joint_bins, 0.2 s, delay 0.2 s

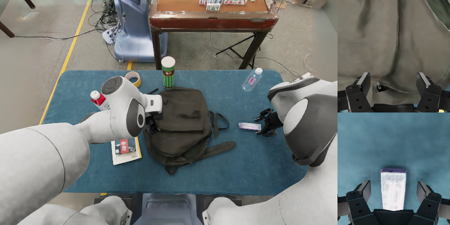R joints -13 23 -20 -134 40 140 -14, 407 -476 24, 4 31 -95, -99 12 0, 62. L joints -15 -10 -10 -154 -34 148 47, 381 44 158, 1 -30 -95, -100 -3 0, 62. Camera 130 -28 851, 40 3 -92, 1 -100 -2

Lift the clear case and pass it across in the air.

127 128 128 128 128 128 128 175 128 128 128 128 128 128 128 187
